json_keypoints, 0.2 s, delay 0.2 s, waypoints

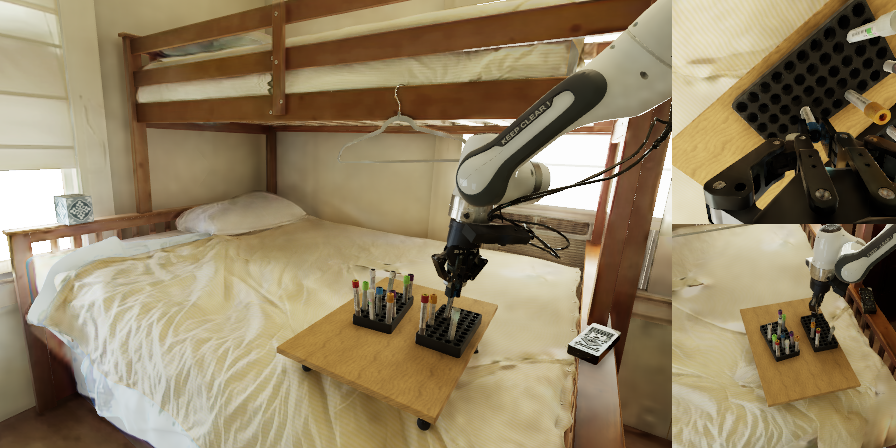R 549 -133 298, 9 4 -100, 46 88 8, 16. Camera 194 599 617, 69 -69 -22, -70 -71 3
{"arm": {"points": [539.1, -138.2, 417.1, 541.1, -148.9, 296.2, 557.7, -117.2, 299.0]}}

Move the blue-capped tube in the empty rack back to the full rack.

{"arm": {"points": [554.6, -138.3, 479.7, 559.3, -141.3, 359.4, 568.6, -123.6, 361.0]}}
